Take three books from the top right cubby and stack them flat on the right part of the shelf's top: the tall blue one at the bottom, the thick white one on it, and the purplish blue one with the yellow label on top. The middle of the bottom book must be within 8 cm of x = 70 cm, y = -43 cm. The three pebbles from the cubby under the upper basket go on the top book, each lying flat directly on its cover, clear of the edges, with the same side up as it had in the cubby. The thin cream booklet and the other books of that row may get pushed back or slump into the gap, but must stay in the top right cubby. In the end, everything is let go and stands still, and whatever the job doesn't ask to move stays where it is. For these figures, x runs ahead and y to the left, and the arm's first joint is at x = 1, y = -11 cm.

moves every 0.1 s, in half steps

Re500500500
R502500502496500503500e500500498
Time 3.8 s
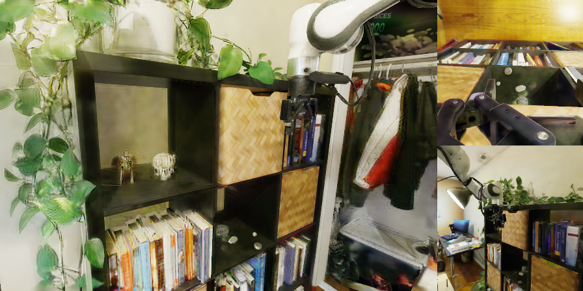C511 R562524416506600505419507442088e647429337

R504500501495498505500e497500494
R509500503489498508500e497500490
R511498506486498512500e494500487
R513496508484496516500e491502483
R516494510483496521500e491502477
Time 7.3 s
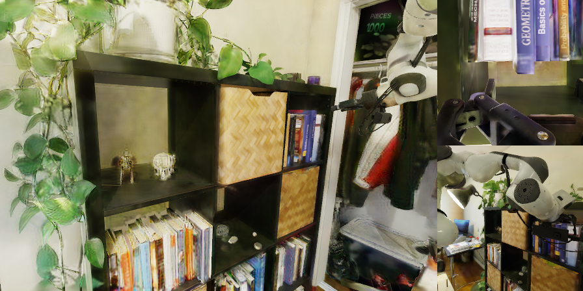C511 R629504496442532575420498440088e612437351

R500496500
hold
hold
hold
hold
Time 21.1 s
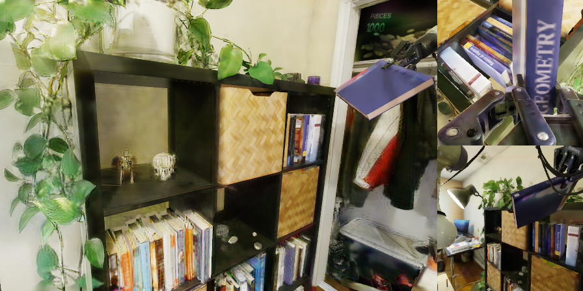C511 R659463469421558519439425474030e647430359

R500346516486512557490
R500346514484512557490
R502346512484512557490
R501348510486510555490
R501362508489508548490
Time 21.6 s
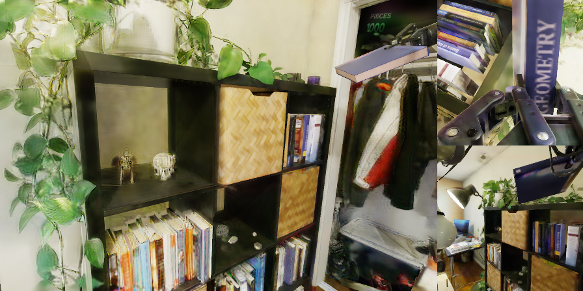C511 R661445473410537524459410487030e657431359

R501376504490506544490
R498402500493502533490
R495422497496498525490
R493436493499496518490
R493440493500496516490
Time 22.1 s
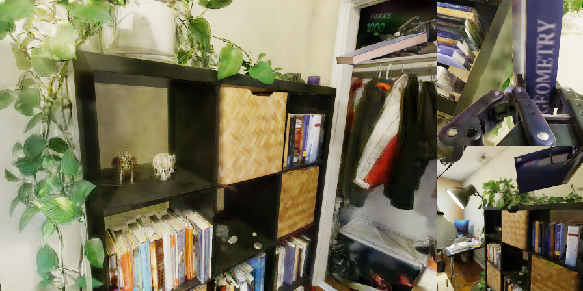C511 R662439474408529525468406492030e659431359

R491440493500496516490
R491440495500496516490
R493448495500496514490
R498464498499498510490
R500482500
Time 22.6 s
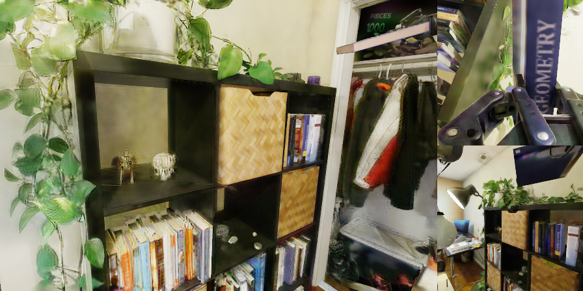C511 R660431473406523524474404491030e661431359

R500496502
R500504502
R498506502
R498504502
R498504502
R498504502
R498504502
R490514516500508500490
R482524527500514502490
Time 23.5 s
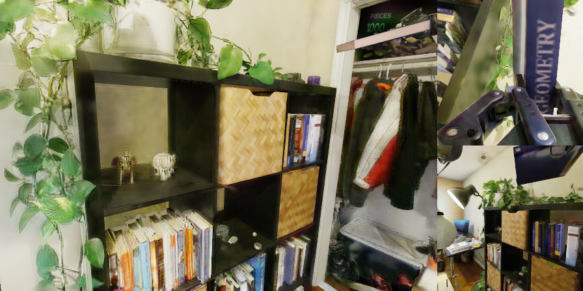C511 R660431473405521523476403491030e661431359

R467540549501522506490
R455554567499530508490
R460554560501528506490
R457560561501530504490
R457564563503532504490
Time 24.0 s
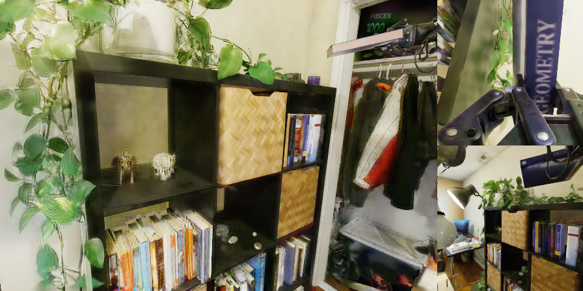C511 R653436482407515535483402496030e652431359

R464558558503532504490
R461562562503534506490
R459564563503534506490
R466556556505532503490
R464558556505532503490
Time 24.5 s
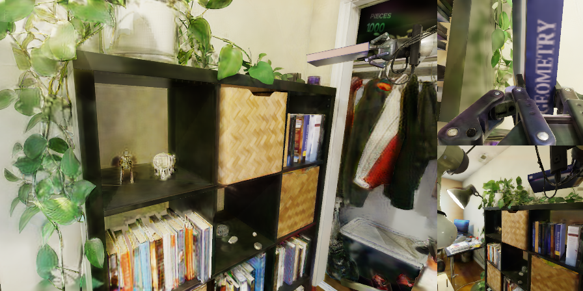C511 R645445494414508550490400500030e640431359

R464558558505532503490
R469550551505530503490
R468552553505530503490
R466552556505532503490
R471546549506530501490
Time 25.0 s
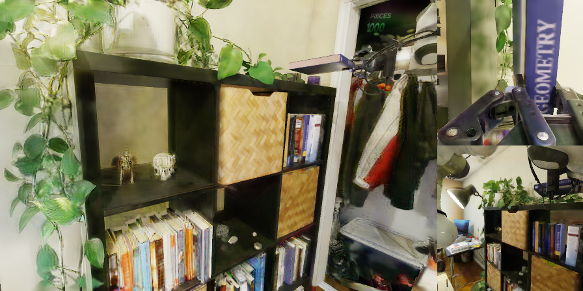C511 R637454506423503564498400502030e632432359

R471550549506528501490
R473550547506526499490
R483536535506522497490
R492538526505516495490
R498536516507510493490
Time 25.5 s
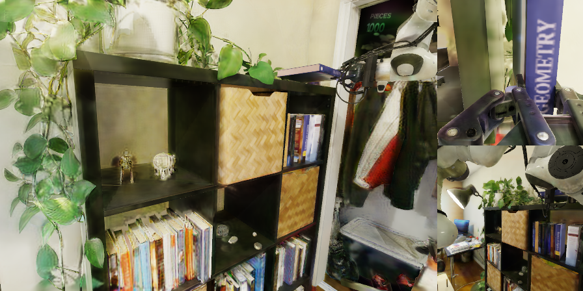C511 R630464514432500574503400504030e628433359

R506528511509508493490
R507526507509504493490
R511524506509502493490
R511522506509502491490
R513518506511502490490
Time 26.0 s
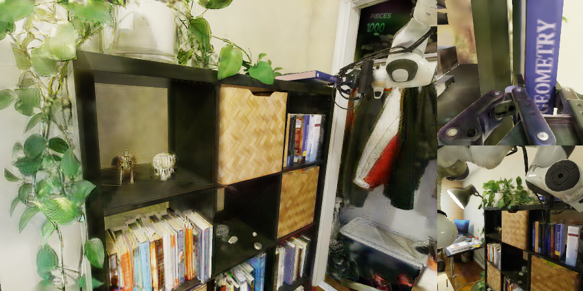C511 R629470515434500575504400504030e630433360

R511510504511502490490
R510510502509500491490
R510514501509500491490
R510520501507500491490
R508522501506500489490
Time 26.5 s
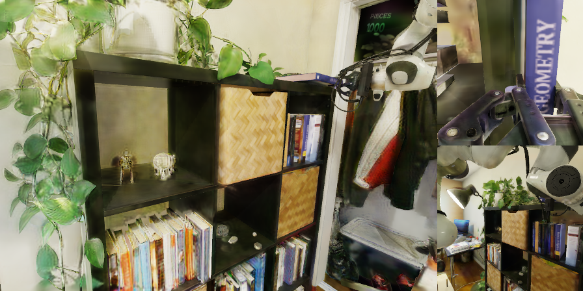C511 R630471515434499575505400503030e633432361

R508520499506502489490
R506518499506502489490
R506516499504502489490
R506514499504502487490
R506514499504500487490
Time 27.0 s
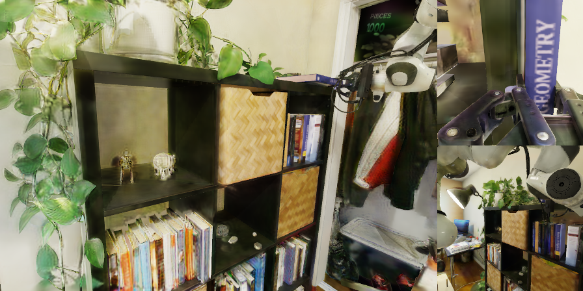C511 R630472515434498575505400502030e634432361

R506514497504500487490
R506512497502500490490
R506512497503500491490
R504512497503500491490
R504514497501500492490
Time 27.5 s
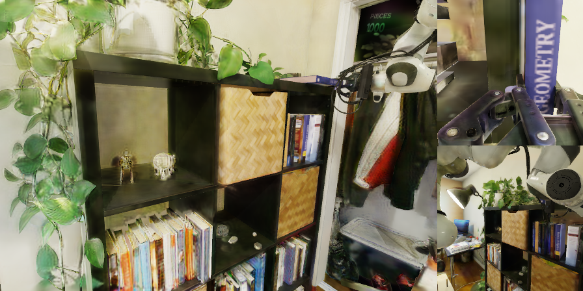C511 R630472516434498575504400500030e634432361

R504518497501500492490
R502516498501500492490
R502516498499500492490
R502516498499500492490
R502516498499500492490
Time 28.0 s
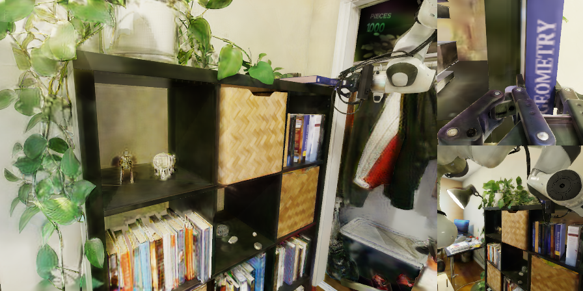C511 R630472516434497575503400499030e635432361

R502516498499500492490
R502516498499500494490
R502516498497500494490
R502516498
R502516498
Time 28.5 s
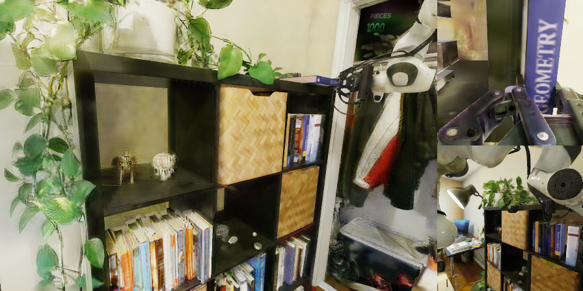C511 R630472516434498575501400499030e636432361

R502516498
R502502498498502498522
R502490500498502500522
R502490500498502500522
R496488499498500502513
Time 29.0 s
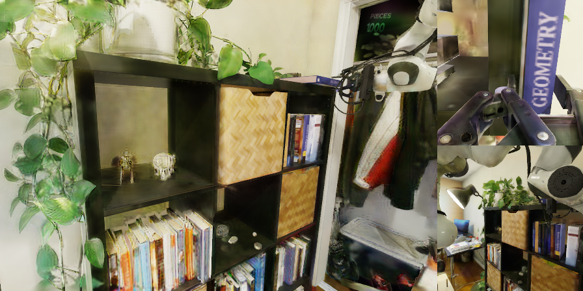C511 R632472516435499576499400498050e636432361

R489492496
R485494496
R502496473
R517496451
R532500427498498502500
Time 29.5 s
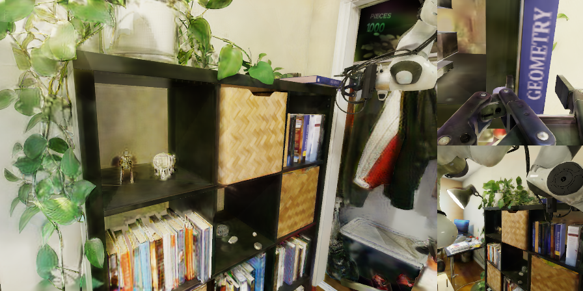C511 R635471514435499576498400497051e634432360

R539504411500498502500
R525504423
R505508439511502492511
R487512453522504485511
R478514461533506477508
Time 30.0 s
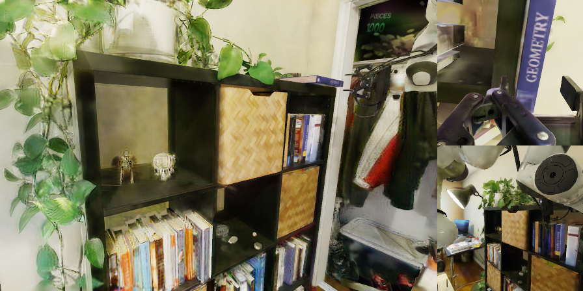C511 R641473505437499577490401491062e626433356

R480516463539508474500
R485514464540510472500
R488512463542510471500
R488510463544510471508
R489510465544510471507
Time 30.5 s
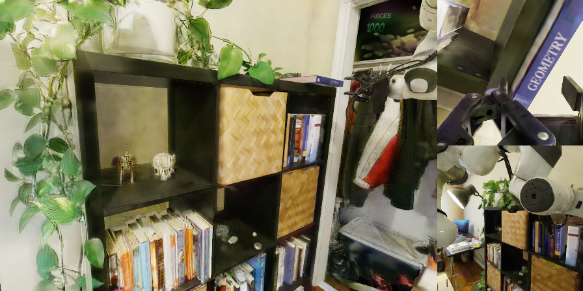C511 R640476501441492580466412467070e619435354

R487516470544510469505
R486522474542508468500
R480536487537506464500
R480546501531506463500
R478560517526506460500
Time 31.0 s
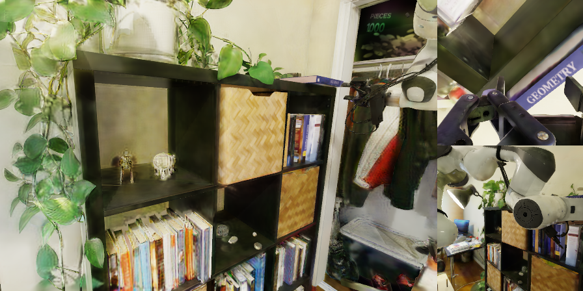C511 R637483500442491581446430454069e617436355

R476568530522504458500
R482552527516504469500
R483550537514504470500
R482552545513506466500
R486540541510506474500
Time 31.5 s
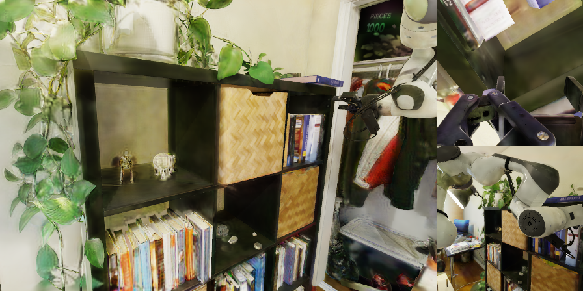C511 R633496504442500581429450449069e616438361

R484546545510506472500
R483554547511506468500
R488544540510506474500
R484552545511506468500
R485558547511506466500
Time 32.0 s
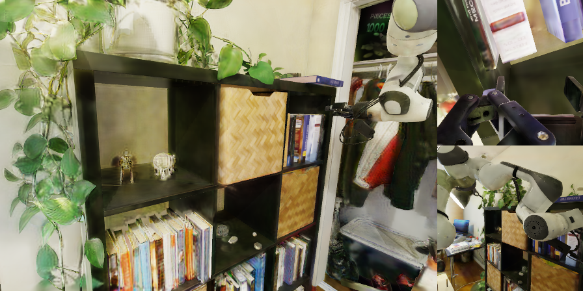C511 R630506510444507583420469449069e614441367

R486550543510506470500
R486552541508506471500
R488550538506506473500
R489546536506506475500
R491540534507506479500
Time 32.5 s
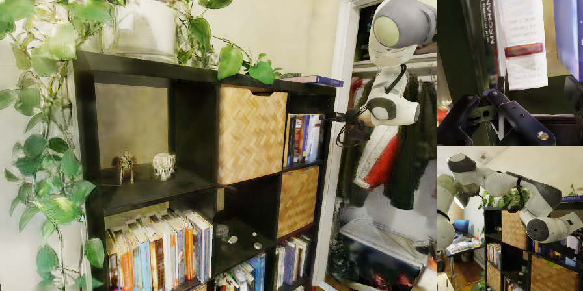C511 R627515516447514584415487449069e607447372

R494530527506504485500
R498524525504504487500
R499520522505504491500
R499518522505504491500e488518516
R497518523505504493500e492514515
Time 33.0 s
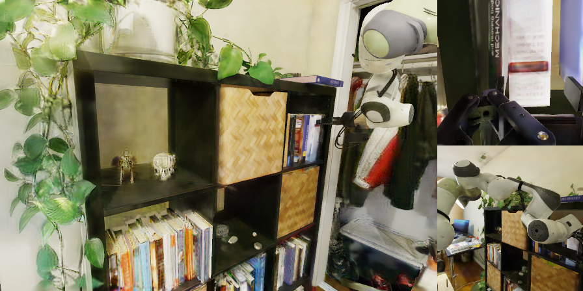C511 R625520518449518584414496449069e603451374

R497518523505504493500
R497516521505504495500
R501510518504504497500
R500506514
R502504514
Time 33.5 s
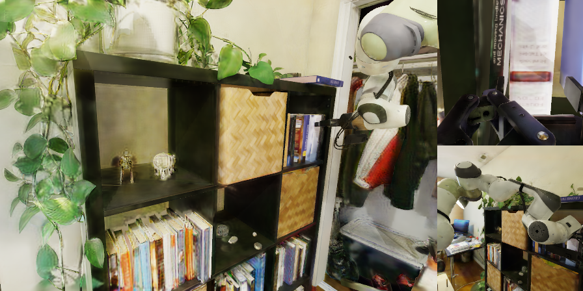C511 R625522519451519585414500450069e603452375

R502502512
R502502512503504504500
R501500510503504504500
R501502508
R501502506
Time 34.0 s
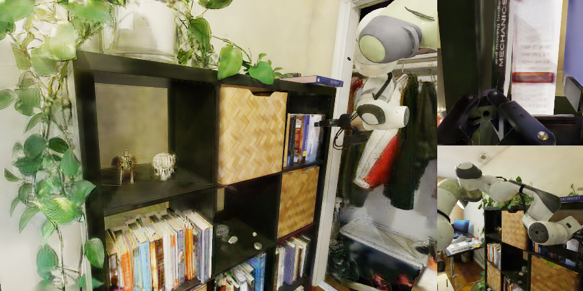C511 R625522520452518586413500451069e602452376

R501500504
hold
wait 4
R495502509
R490506518
R484514527
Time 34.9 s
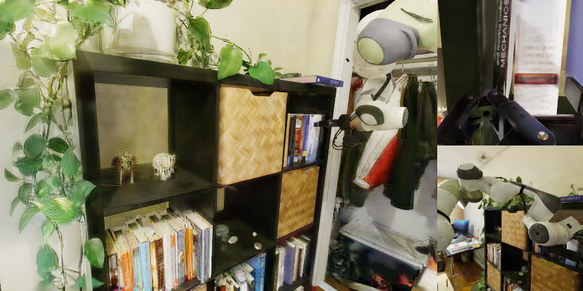C511 R625522522452517586413500452069e602454377

R476520532
R478520526
R473522522
R475520520
R474518518e498512514
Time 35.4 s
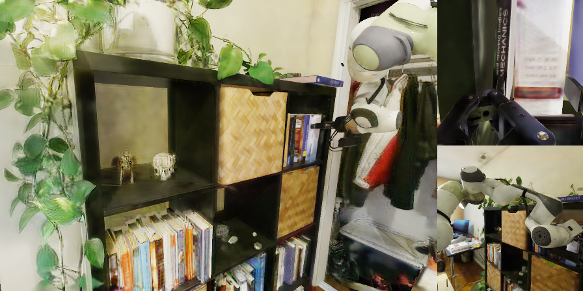C511 R623525525452517586412500452070e601456380

R476516518e500510514
R476512516500492500492
R476508514500488498492
R475506512502484498495
R471504510502480498500
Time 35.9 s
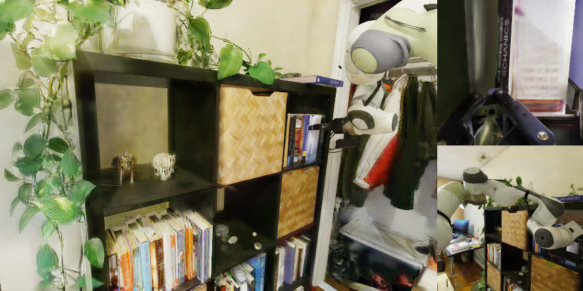C511 R621527527451517585413499450061e601457382

R473504506500482498500
R478504503500486498500
R482502503500488498500
R484500502500490498500
R484500500500490498500
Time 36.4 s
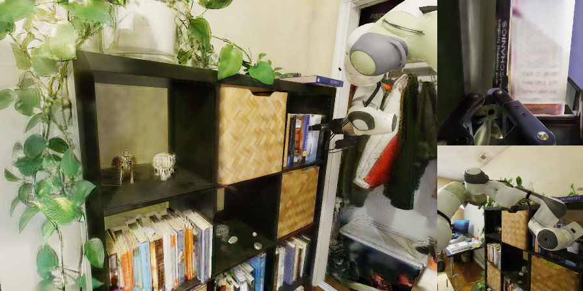C511 R620528528447517583415500447062e602458383

R486500500500492498500
R488500500500492500500
R488500500
R492500499
R494500499
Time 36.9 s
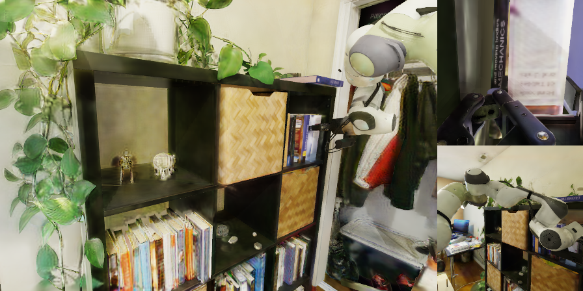C511 R618528528444517581418501443062e602459384

hold
hold
hold
R500500498498500500460
R500500498498500500460
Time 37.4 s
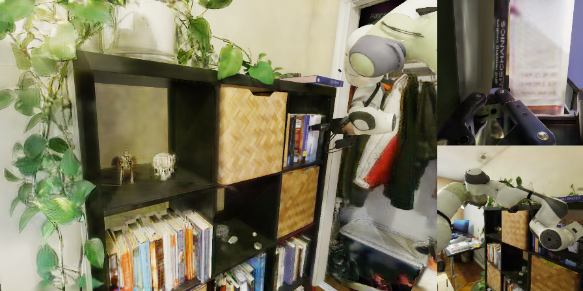C511 R618528528444517581417500444055e602459384

R498500498500500500460
R493500497500500500460
R493500497500500500460
R493500497500500500460
R493500497
R493500497
R493500497
R493500497
R493500497
R493500497
R493500497
R493500497
R493500497
R493500497
R497482494498500498490
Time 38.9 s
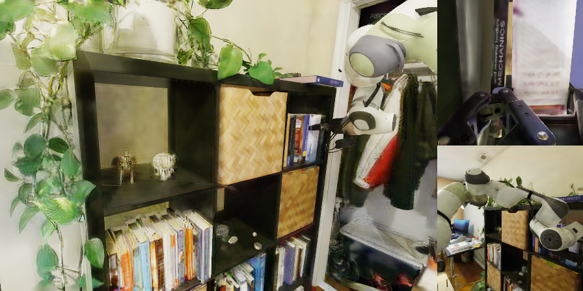C511 R619528528444517581417500444052e602459384

R499466492495498497490
R504442487491498493490
R511420482489498494490
R517398481489500494490e506458447
R525380480489502496490e512452444
